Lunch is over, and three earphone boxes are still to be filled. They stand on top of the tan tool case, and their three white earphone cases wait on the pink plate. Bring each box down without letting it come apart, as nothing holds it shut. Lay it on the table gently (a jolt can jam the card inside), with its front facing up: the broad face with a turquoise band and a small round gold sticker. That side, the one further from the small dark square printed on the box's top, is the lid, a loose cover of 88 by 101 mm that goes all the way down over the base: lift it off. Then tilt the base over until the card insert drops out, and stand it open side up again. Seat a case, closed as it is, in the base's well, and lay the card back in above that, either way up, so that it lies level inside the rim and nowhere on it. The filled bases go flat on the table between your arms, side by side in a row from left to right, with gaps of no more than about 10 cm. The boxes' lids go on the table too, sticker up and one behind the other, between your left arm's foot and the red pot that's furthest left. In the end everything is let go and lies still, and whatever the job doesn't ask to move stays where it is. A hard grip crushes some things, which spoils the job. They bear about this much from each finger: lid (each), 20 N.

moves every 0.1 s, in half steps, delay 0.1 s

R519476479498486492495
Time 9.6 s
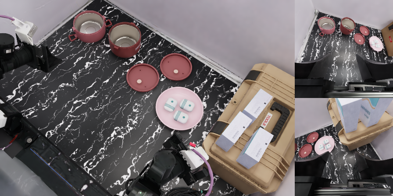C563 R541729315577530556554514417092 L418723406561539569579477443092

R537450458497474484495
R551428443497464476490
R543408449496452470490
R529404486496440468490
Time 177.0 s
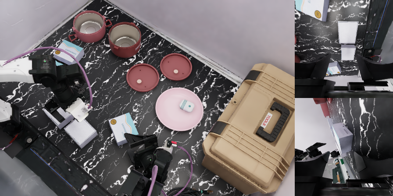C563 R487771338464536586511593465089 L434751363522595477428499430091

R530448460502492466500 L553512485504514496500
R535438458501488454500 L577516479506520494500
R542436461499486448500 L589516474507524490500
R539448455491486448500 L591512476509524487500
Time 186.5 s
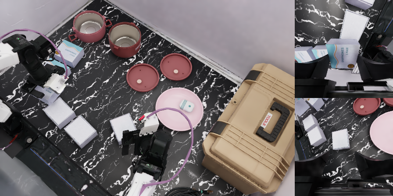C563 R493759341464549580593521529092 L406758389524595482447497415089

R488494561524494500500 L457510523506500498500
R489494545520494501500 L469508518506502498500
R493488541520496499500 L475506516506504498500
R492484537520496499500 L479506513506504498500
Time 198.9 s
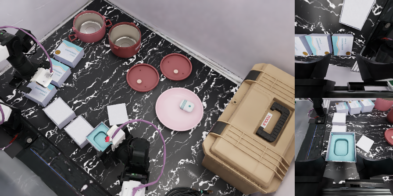C563 R466764334429532562566499575084 L393758395527595485451500413091

R492574474496494500500
R493544484504494500500
R493530488506494500500
R493518486504494500500
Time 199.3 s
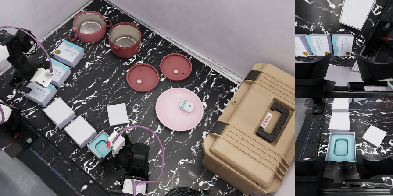C563 R466775331428536560565503576084 L394758395527595485451500413091

R491516483
R491512477498496502514
R490514475496496502509
R490518473494496502508
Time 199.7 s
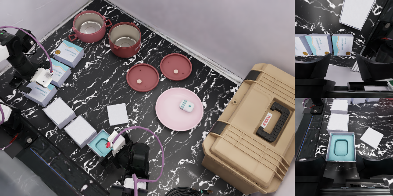C563 R466775333429534561565498576088 L393758395527595485451500413091

R490522469490496503500
R490520473490496503500
R493512482494496502500
R497478484494498502500
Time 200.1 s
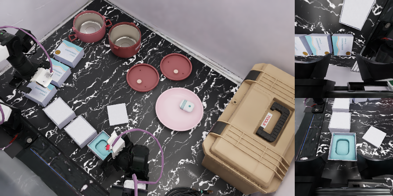C563 R466777331428534560564500577092 L393758395527595485451500413091

R503446484
R513420489494502500495
R524406502492508501495
R543422519480520499490
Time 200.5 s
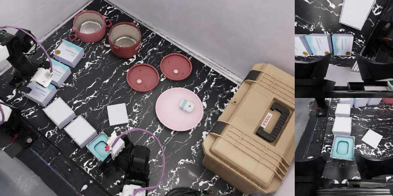C563 R466768329428533561564498577089 L394758395527595485451500413091

R558444526466532500490
R572468534460542501490
R585482541460548499494
R572498532464542500500
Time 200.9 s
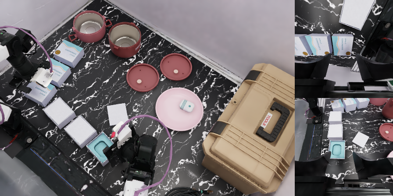C563 R474757335435537566572502569077 L394758395527595485451500413091

R574508535466542498500
R579508541468544498500
R569502540476538498500
R577498545478540495500
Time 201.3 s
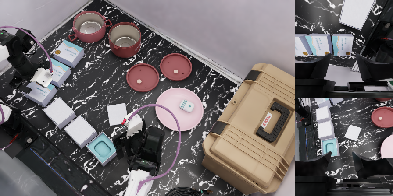C563 R483758340447548570583512555075 L394758395527595485451500413091

R581500547478542495500
R575498543480538495500
R581498549480542493500
R585500547478544493500
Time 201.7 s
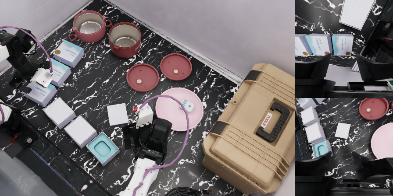C563 R492760346458556572590515541075 L394758395527595485451500413091

R575496543480540495500
R583496547480542495500
R587498545478544495500
R579496541480540495500
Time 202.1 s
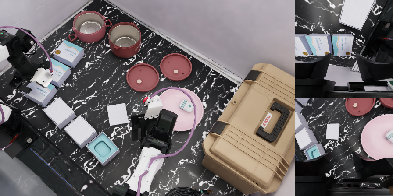C563 R501761352470563572595517525075 L394758395527595485451500413091

R585498541480542493500
R587500541478544493500
R576498537480540493500
R585498539480544493500
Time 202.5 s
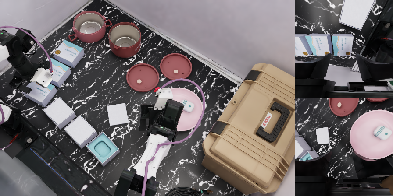C563 R511762359482570569598517509075 L394758395527595485451500413091

R586500537478546493500
R578496533480542493500
R584498537480544493500
R586502533476546494500
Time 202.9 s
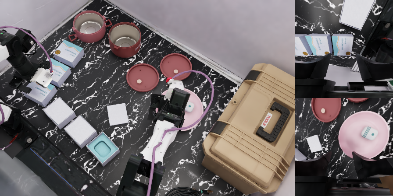C563 R521763365494576564599515492075 L394758395527595485451500413091

R576498527480540493500
R580502527480542493500
R577504519478544493500
R582504527478544493500
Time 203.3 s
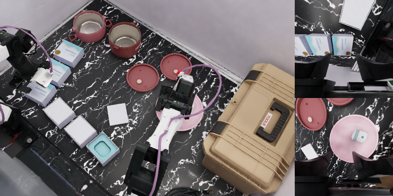C563 R530765372504582557597512477075 L394758395527595485451500413091

R580506525478542493500
R571506514478540493500
R552502499482532495500
R544498495484528495500
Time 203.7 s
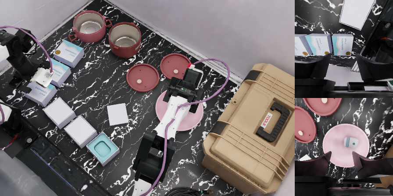C563 R539767378512586549592508462075 L394758395527595485451500413091

R540496494486524495500
R542494501490524493500
R540498501490522493500
R536500498490522493500
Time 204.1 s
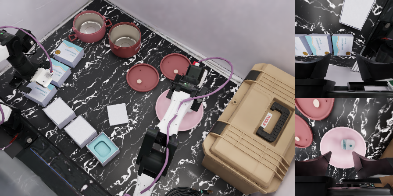C563 R542768379515588544590506456075 L394758395527595485451500413091

R536496500490520493500
R536494498492520493500
R536492498492520493500
R530492492494518492500
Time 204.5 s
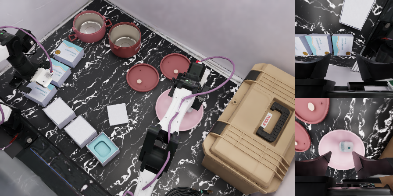C563 R544769381518590541588505452075 L394758395527595485451500413091

R527492490494516492500
R523492489496512492500
R521490491496512492500
R522490493498512492500
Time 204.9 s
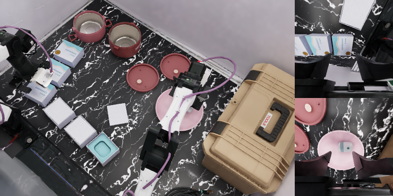C563 R545769381519590539587504450075 L394758395527595485451500413091

R522490493498512492500
R520490495498510494500
R516492497498506496500
R510496499
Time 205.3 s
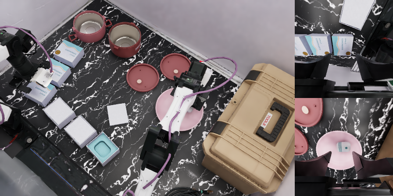C563 R547768380522590537585501447075 L394758395527595485451500413091

hold
R496506498
R496504500
hold
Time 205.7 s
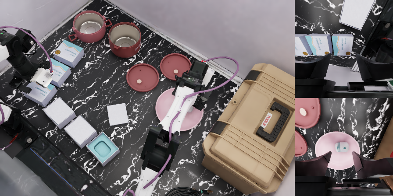C563 R548768380524590536584500445075 L394758395527595485451500413091

R496500502
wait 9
R498518506502492500500
R501536508502486500500
R501544508502486500500
R502542506500490500500
R504542508502494498500
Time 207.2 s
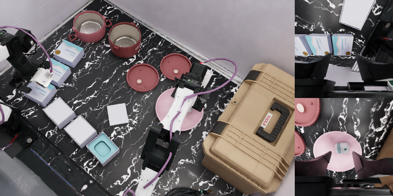C563 R548772380521591537586501449075 L394758395527595485451500413091

R506548506
R504544502
R504530504
R504514508
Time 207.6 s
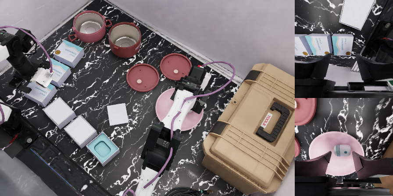C563 R548777380521591537586501449075 L394758395527595485451500413091

R504510506
R502510502500496498495
R502510500500496500495
R502510500500498500490
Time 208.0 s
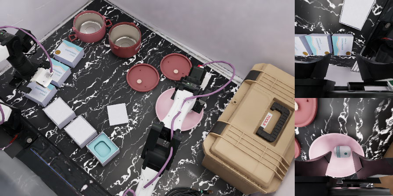C563 R548777381522590538586501450072 L394758395527595485451500413091

R500510498498498500490
R502508498498500500490
R502504498500500500490
R500502498500500500490
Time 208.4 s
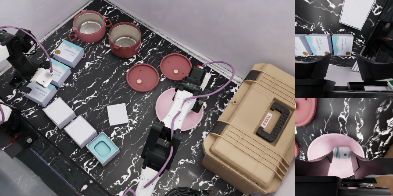C563 R548778381521590538587500451061 L394758395527595485451500413091

R500502498500500500495
R502502498500500500495
R500478498500500500495
R500456498500500500505
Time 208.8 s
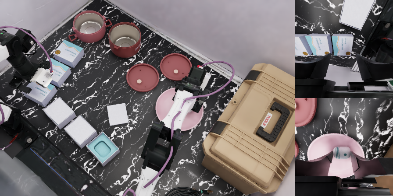C563 R548778381521590538587500451061 L394758395527595485451500413091

R502434498
R502412498
R469396482502504500500
R431394458500508500500
R408414440498510502500
